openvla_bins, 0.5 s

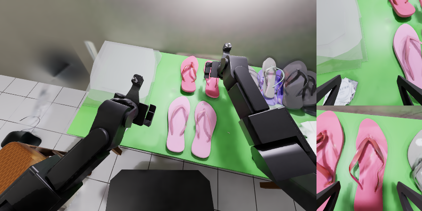R 270 -144 656, 5 -2 100, 99 11 -5, 91. L -67 6 500, 21 -9 97, 93 32 -17, 90. Base. Camera 569, 2 -49 -87

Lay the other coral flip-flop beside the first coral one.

177 160 52 160 131 126 234 128 128 128 128 128 128 229 128 128 128
